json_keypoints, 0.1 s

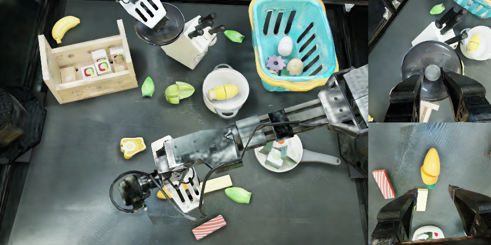R -135 18 70, 1 -2 -100, 88 47 0, 51. L 202 86 201, 31 -39 -87, -77 -64 1, 27. Camera -298 15 826, 37 0 -93, 4 -100 2
{"right": {"points": [-136.3, 20.1, 189.8, -166.2, 1.6, 69.7, -103.6, 34.9, 69.9]}, "left": {"points": [165.0, 132.1, 305.5, 183.6, 70.8, 201.3, 219.6, 100.5, 200.8]}}

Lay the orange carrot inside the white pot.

{"right": {"points": [-136.7, 19.9, 190.0, -167.1, 1.2, 69.9, -103.5, 35.1, 70.1]}, "left": {"points": [165.1, 132.0, 305.3, 194.0, 79.3, 201.0, 209.5, 92.0, 200.8]}}
